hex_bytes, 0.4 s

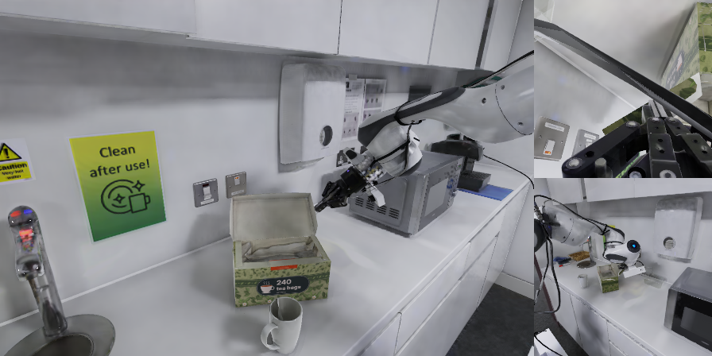R 162 364 799, -73 68 1, 12 15 -98, 0. Camera 552, 0 31 95, 100 0 0

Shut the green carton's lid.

735AB57C684A8C18DAFFF
